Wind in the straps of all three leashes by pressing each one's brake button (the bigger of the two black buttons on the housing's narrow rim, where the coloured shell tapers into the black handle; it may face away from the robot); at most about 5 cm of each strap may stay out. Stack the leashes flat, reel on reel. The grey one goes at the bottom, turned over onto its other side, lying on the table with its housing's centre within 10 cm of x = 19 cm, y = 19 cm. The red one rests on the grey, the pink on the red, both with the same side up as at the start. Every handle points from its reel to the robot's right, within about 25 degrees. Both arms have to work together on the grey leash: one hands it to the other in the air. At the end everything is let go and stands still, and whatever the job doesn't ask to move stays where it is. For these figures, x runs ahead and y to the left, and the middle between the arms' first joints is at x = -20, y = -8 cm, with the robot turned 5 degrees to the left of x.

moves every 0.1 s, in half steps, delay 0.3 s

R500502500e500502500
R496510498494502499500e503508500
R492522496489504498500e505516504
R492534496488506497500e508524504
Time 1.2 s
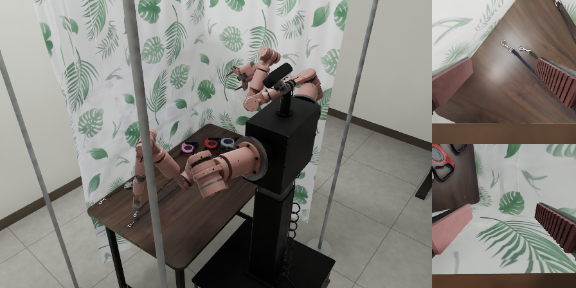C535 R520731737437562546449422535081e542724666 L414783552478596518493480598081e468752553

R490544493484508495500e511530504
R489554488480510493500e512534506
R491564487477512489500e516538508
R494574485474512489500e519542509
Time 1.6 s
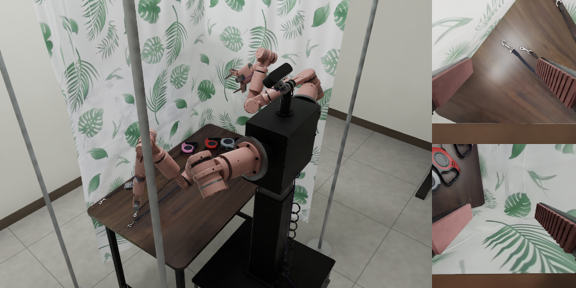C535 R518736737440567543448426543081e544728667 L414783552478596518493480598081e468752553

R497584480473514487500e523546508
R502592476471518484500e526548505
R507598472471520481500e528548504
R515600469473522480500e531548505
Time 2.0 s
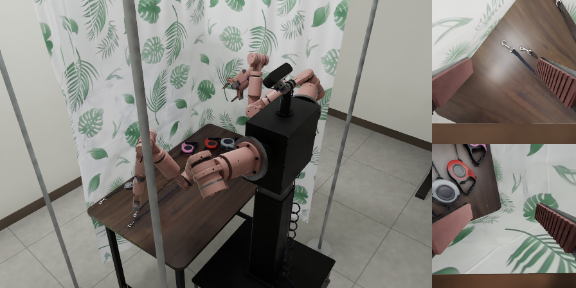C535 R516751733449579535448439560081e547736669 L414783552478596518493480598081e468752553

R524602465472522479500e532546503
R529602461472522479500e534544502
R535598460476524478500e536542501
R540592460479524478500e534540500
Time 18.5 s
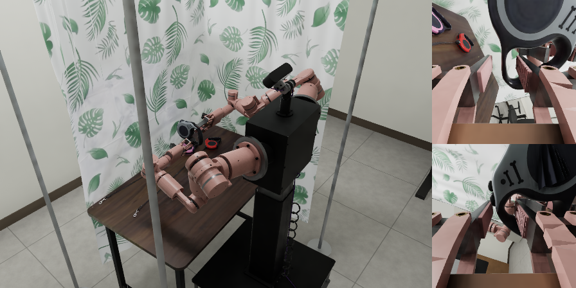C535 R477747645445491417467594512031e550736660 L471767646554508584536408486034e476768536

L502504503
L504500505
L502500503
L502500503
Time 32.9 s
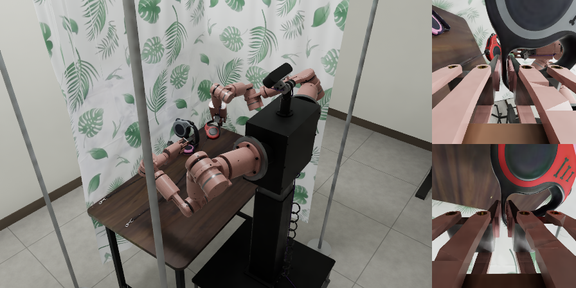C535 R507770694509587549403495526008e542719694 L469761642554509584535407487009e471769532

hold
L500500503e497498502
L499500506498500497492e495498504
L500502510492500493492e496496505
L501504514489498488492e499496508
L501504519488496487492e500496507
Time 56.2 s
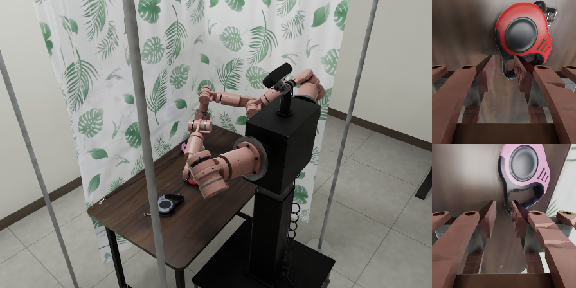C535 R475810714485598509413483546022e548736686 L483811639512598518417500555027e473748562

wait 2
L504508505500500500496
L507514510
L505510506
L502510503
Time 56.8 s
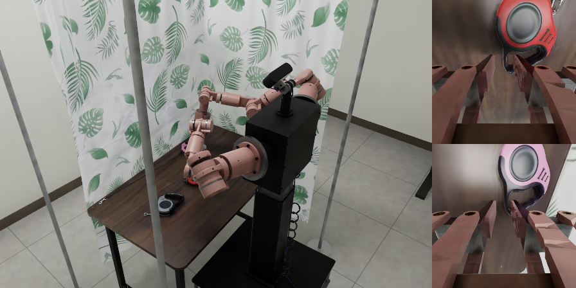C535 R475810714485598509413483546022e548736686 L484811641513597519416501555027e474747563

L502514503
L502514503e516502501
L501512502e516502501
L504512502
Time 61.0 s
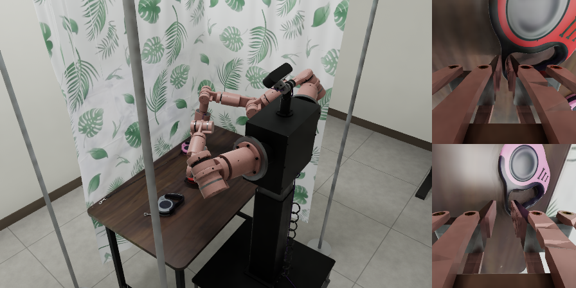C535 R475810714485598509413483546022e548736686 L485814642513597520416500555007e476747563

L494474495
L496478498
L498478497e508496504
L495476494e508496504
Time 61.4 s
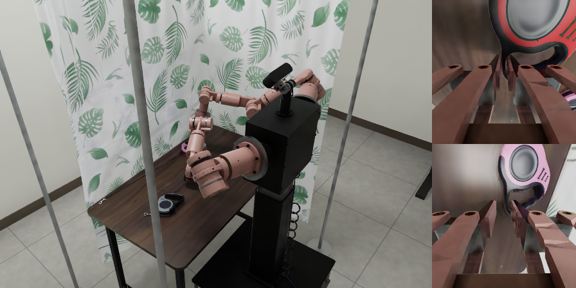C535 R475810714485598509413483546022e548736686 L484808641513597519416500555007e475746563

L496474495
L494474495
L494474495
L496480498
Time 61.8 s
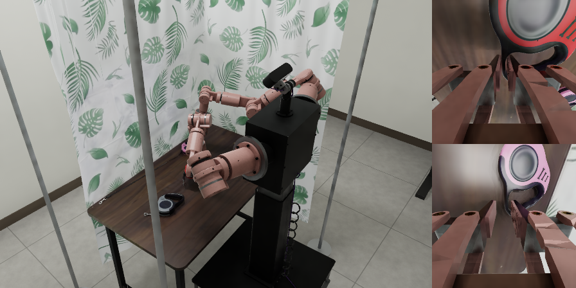C535 R475810714485598509413483546022e548736686 L483803640513597519416501554007e476746564

L498490501
hold
hold
hold
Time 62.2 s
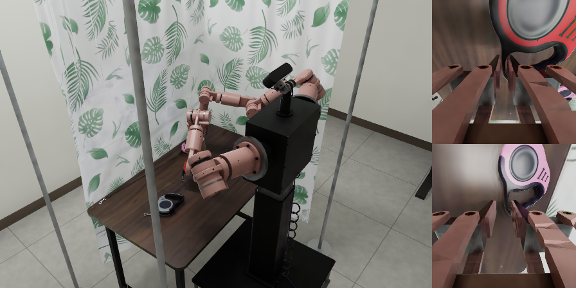C535 R475810714485598509413483546022e548736686 L482798639513597520416500555007e475744565

L493500490e495504496
L470502465498504497493e480516483
L441506434496508495493e460530465
L418504406496510495493e446540448
L406502383498514497493e441544434
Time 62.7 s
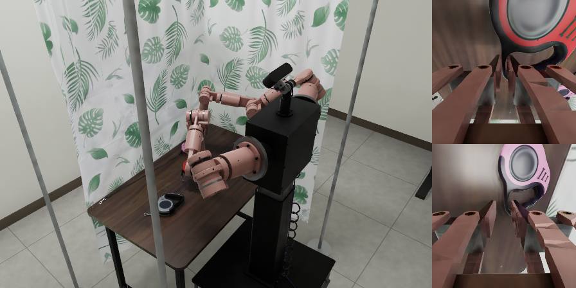C535 R475810714485598509413483546022e548736686 L480798637514597519417501555007e473746563

L403498368500516500493e439544423
L408496364501516504493e444538420
L420494375499516508493e454528427
L441494399499514508493e465518442
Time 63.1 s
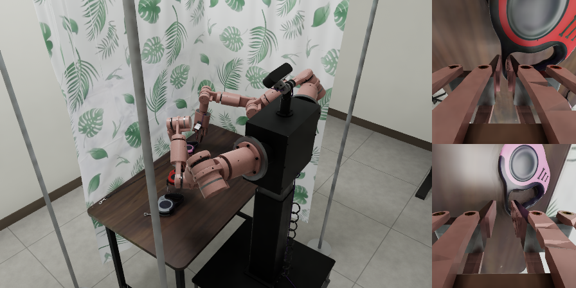C535 R475810714485598509413483546022e548736686 L462798615518597516423504564007e463753552

L465496439499508506493e480510463
L487500475e492504486
hold
hold
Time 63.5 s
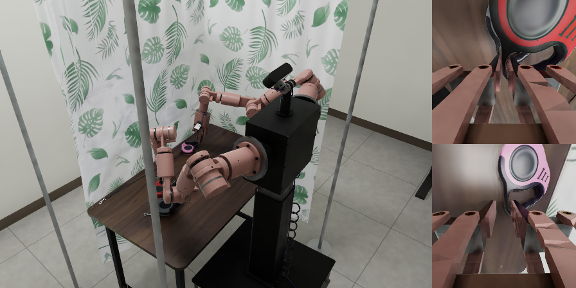C535 R475810714485598509413483546022e548736686 L448796590515598513431501572007e454759539

hold
hold
hold
hold
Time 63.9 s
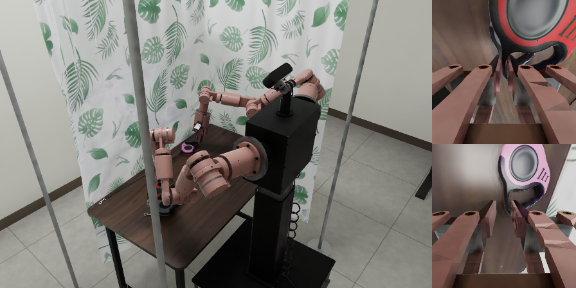C535 R475810714485598509413483546022e548736686 L447796588515598512431502572007e453759537

R498504501 L507510502
R496506501500498500500 L512520503
R496504501 L514524502
R496504501 L514524502
R495506504500498500500 L514524502e494508482
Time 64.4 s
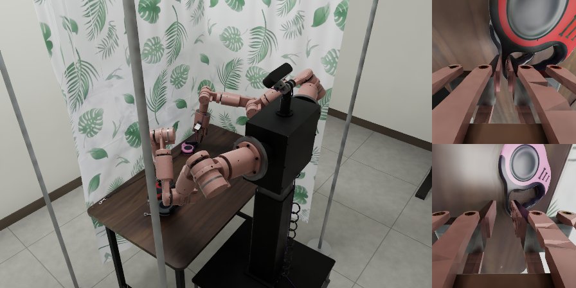C535 R475811714485599509413483546022e548736686 L448798589515598512431501573007e453760536

R495506504 L514524502e491506482
R497504502 L513522501498502501493
R497504500 L512520503
L506514501
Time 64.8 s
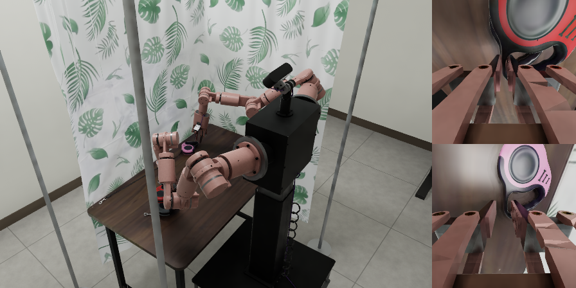C535 R474812714485599508412483545022e548735687 L451803590515598513431501573007e454762534

R498506501 L504514499
R497512502 L506516501
R498514501 L506516501
R498510501 L504516499
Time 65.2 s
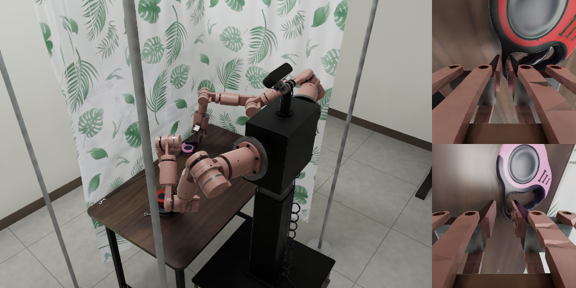C535 R474813714485599508412483544022e547734687 L453807590515598512432501573007e455764532

R498510501 L504514499
R498508501 L503512500
R500508500 L503510500
R500508503 L503510500
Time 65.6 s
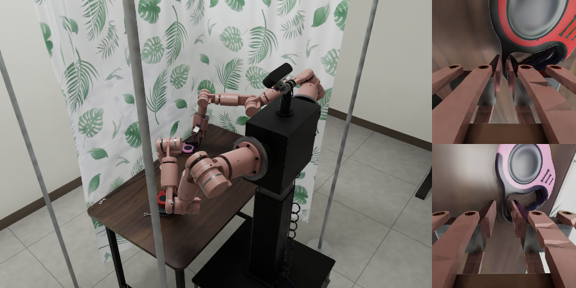C535 R473816715485599508412483544022e547733688 L454810590515598512432501573007e456765531

R498508501 L502506499
R500506500
R500506500
R498506501
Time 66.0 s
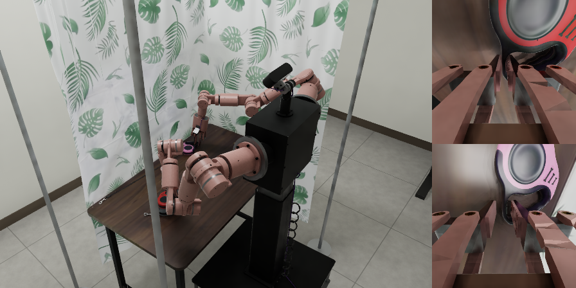C535 R473817715485599508412483544022e547733688 L454812591515598512432501573007e457766530

R500508500
R498506501
R498504501
R501504502
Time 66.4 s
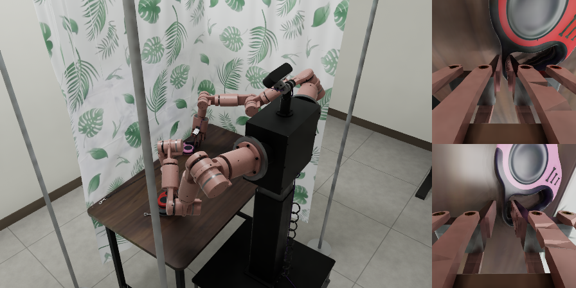C535 R473819715485599508412483544022e547732688 L454812590515598512432502573007e457766530

R500504500
R500504500
R500504500
R498506501
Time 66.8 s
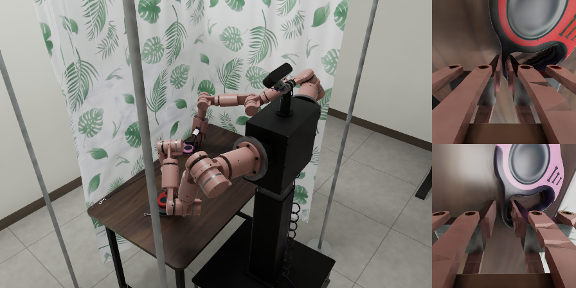C535 R472820715485599508412483544022e546732689 L454812590515598512432502573007e457766530

R498504501
R500502500
R500504500
R498504501
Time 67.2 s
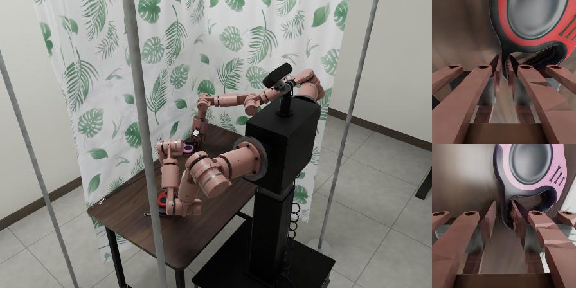C535 R472821715485599508412483544022e546731689 L454812590515598512432502573007e457766530

hold
hold
hold
hold
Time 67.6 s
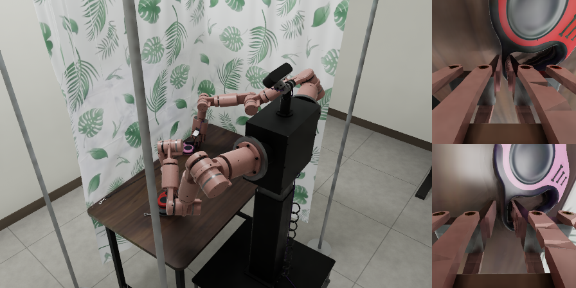C535 R472822715485599508412483544022e546730689 L454812590515598512432502573007e457766530

R500500500500498500478 L500500500500500503516
R500500500500498500478 L500500500500500503517
R500500500500500500489 L500500500500500500513
R500500500500500500493
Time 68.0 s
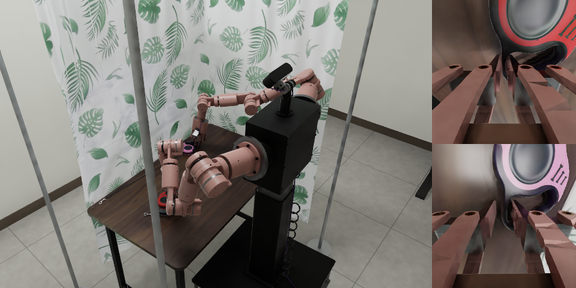C535 R472822715485599508412483544017e546730689 L454812590515598512432501573008e457766530

R500500500500500500494
R500500500500500500494
hold
R503492498 L499488498
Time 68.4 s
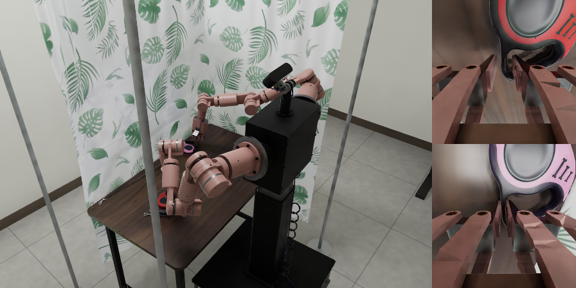C535 R472822715485598508412483544007e546730689 L454812591514598512432501573022e457766530

R506482495 L498476497
R505480494 L496472498
R504480492 L496472498
R504480495 L496474498
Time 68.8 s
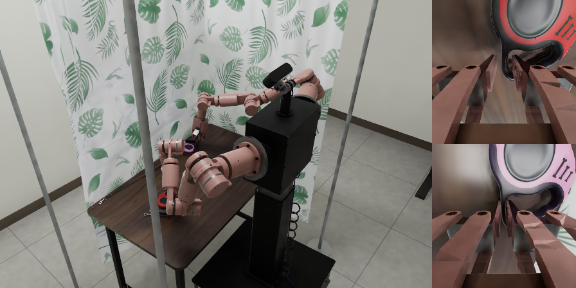C535 R472820716485598509412483544007e547731689 L454811590514598512432501573022e457765530

R504480495 L496476498
R504480495 L494474499
R505480494 L494474499
R506478495 L496472498e475484503
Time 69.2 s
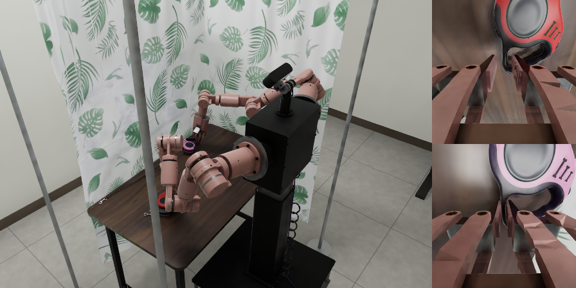C535 R474816714485598509412483544007e548735687 L453805589514598512432501573022e455763532

R504478495 L496472498e471482501
R504480495 L493474498
R504480495 L496476498
R502490496 L497486500
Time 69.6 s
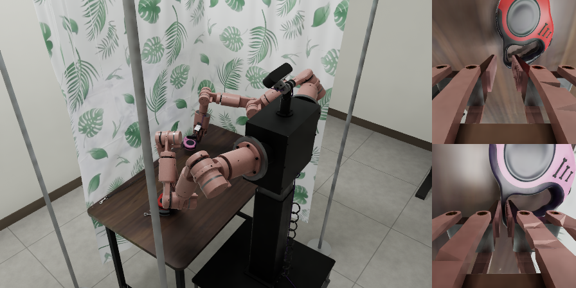C535 R475811713485598509412483544007e548737686 L453799589514598512432501573022e453761534

L500496500e490494497
Le492496496
hold
hold
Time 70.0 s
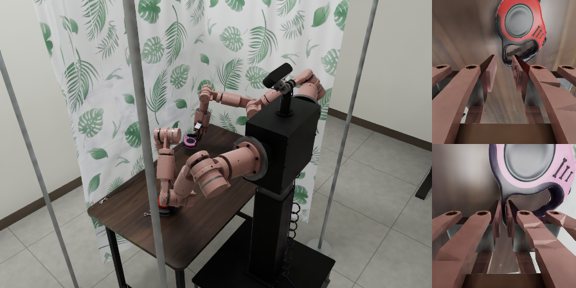C535 R476808712485598509412482544007e548737685 L452795588514598512432501573022e451759535

hold
R499496498e500498503
R495486494e498496504
R489472488504498499494e495490504
R485460483508498501494e494488505
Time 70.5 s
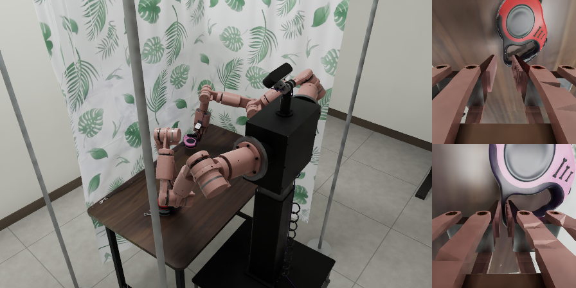C535 R476808712485598508412483544007e548737685 L452795588514598512432501573022e450759535

R485454476510498500494e492488506
R489452468512496499494e489480506
R494448465513494498494e489480506
R500452460516494495494e488476504
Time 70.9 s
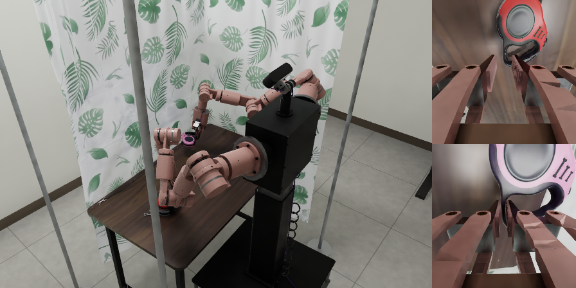C535 R473801708485598512411481542007e547735686 L452795588514598512432501573022e450759535

R509458458518494494494e488476504
R519464461520494493494e490478503
R528472467522494493494e490480500
R533478471524494492494e490480500
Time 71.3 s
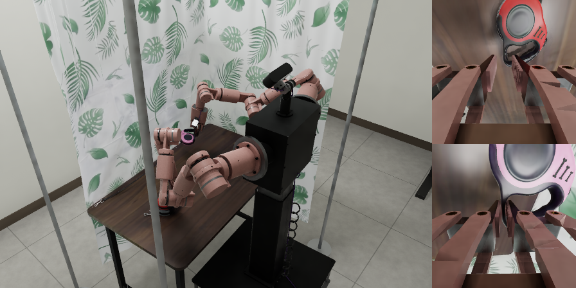C535 R473791700487597522409480537007e545730687 L452795588514598512432501573022e450759535

R539484479523496491494e490478497
R538488487523496491494e492482496
R535490494521496492494e494486495
R530492497518498494494e496490498
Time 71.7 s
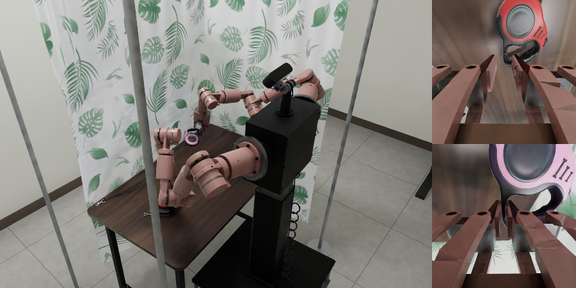C535 R480785693492592537407480530007e542726687 L452795588514598512432501573022e450759535

R523496501514498495494e497492500
R513496501508498497494e498496501
R506498501e501500502
hold
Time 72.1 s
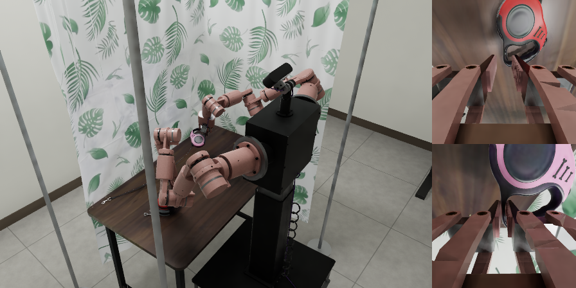C535 R487783691497586550405481525007e541723686 L452795588514598512432501573022e450759535

hold
hold
hold
L502500506e500498503
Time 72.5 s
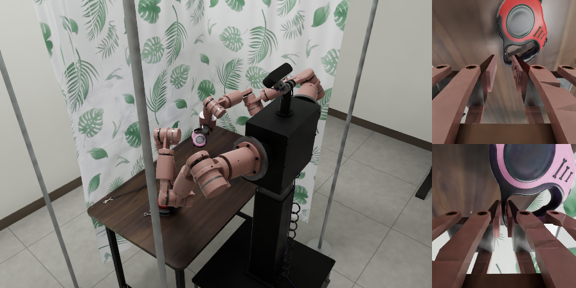C535 R489783691497585552405482524007e541722686 L452795588514598512432501573022e450759535

L505500521505500496500e501498504
L511500542510498493500e503498508
L517500560511496492500e506496511
L521498576516496491500e506496515
L525496591519496489500e509496516
L526492603522494486500e509494518
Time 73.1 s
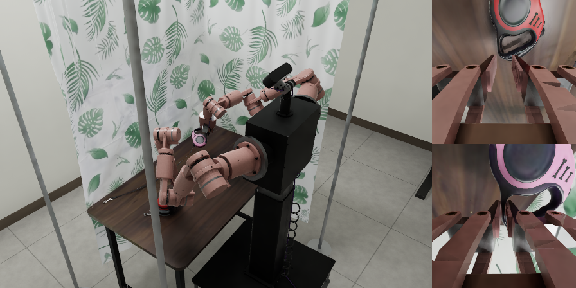C535 R489783691497585552405482525007e541722686 L454795595517597517431500572022e450758536

L525488611525492487500e510494520
L524484617525492487500e511492522
L520480622527490485500e512490523
L517476624529490486500e514490522
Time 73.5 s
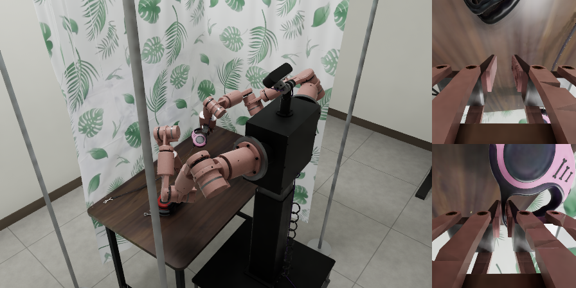C535 R489783691497585552405482525007e541722686 L459794616525591533428495569022e452757540

L512474621528488487500e515490524
L507472617528486487500e513488525
L503470612529488489500e514488522
L499470603526486491500e515488524
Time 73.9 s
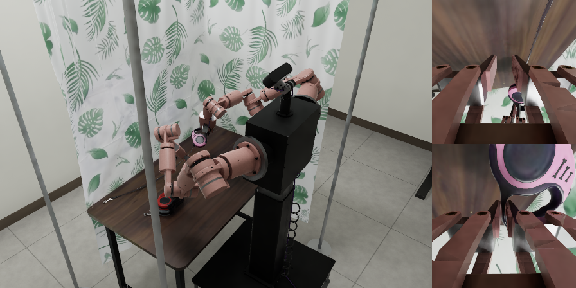C535 R489783691497585552405482525007e541722686 L463790644530579554421489561022e455755545

L494470596523486491500e515486524
L491470589524486492500e514486522
L487470577522486493500e513490518
L487474564518488494500e512490516
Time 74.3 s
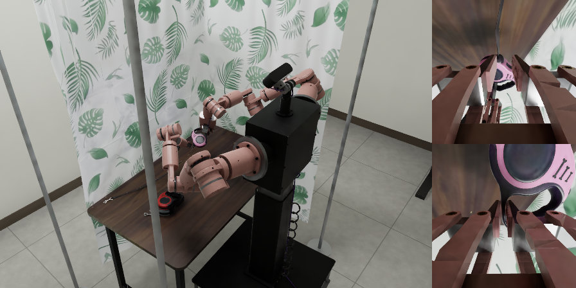C535 R489783691497585552405482525007e541722686 L463783669529562573414483549022e458753550

L488478554516488495500e511490514
L488482544515490497500e510494510
L490486534512492499500e507494510
L492488523507494500500e506494508
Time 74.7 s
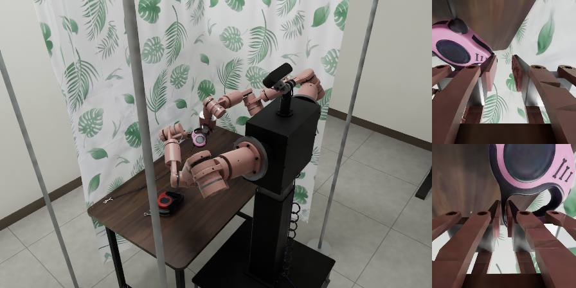C535 R489783691497585552405482525007e541722686 L460777685524548585409481536022e460750554

L497494512e504496505
L501498504e501498502
hold
hold
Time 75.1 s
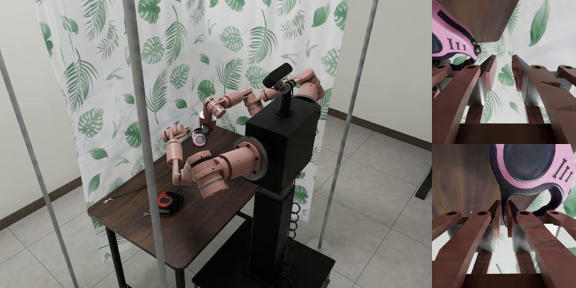C535 R489783691497585552405482525007e541722686 L458774692519541589407479530022e462749556

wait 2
L508508504502500499478
L513514508502500499478
L515514507500500500489
L514512505
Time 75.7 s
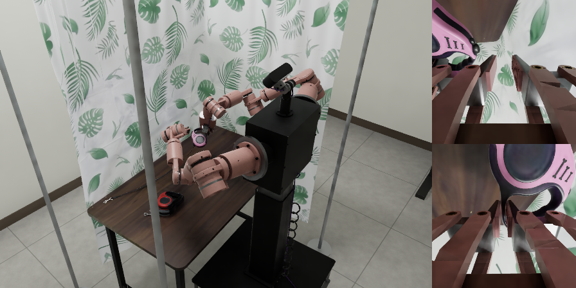C535 R489783691497585552405482525007e541722686 L458774693519541589407479530016e462749556

L512512506
L511512504
L510510503e492498499
L508508504e489498498
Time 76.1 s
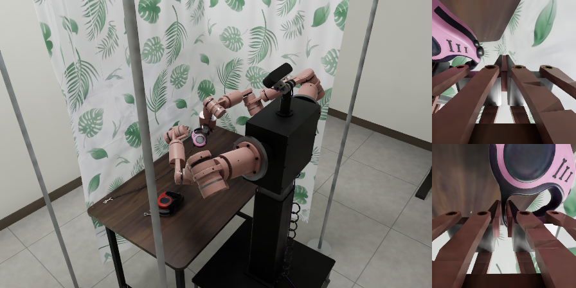C535 R489783691497585552405482525007e541722686 L461777694519540590407480529000e464749557

L508510504
L507508502
L507508502
L505506504
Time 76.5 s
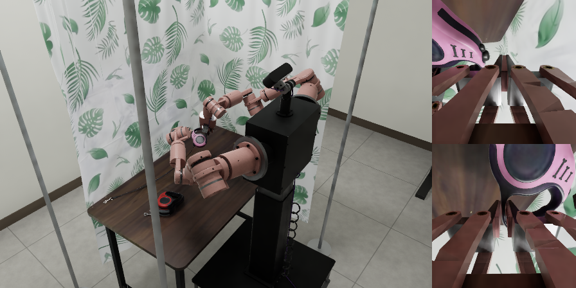C535 R489783691497585552405482525007e541722686 L463779695519540589407479529000e464749557

L504504502
L504504502
L506502501
L506500498e489500496
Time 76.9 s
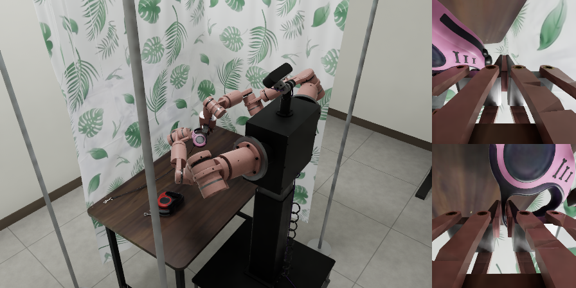C535 R489783691497585552405482525007e541722686 L464780695519540589407479529000e464749557

L506502498e488500494
L503504498
L504502499
L504502499
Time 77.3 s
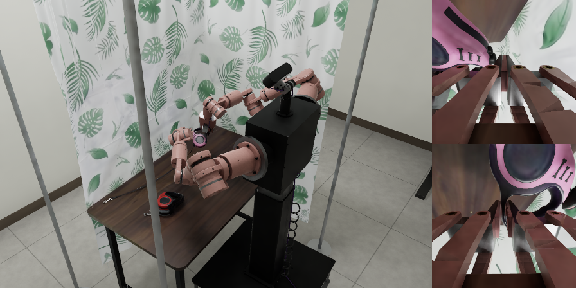C535 R489783691497585552405482525007e541722686 L466781696519540589407479529000e464749557

L504502499
L504502499
L504502499
L504500499
